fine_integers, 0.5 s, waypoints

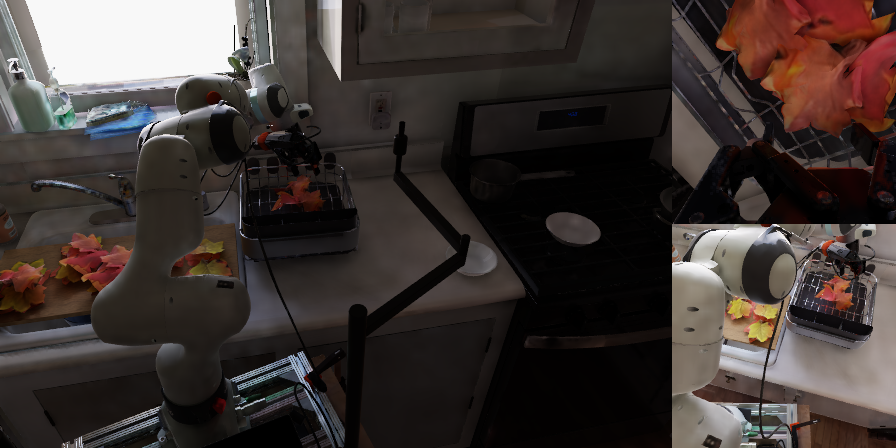R 568 -484 118, -23 -27 -93, 77 53 -34, 76. Camera -635 10 936, 71 -35 -61, -44 -90 1
56762,-48390,11788,-13820,-26749,5380,7596

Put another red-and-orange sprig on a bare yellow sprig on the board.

56862,-48454,11491,-13564,-27045,5055,4297
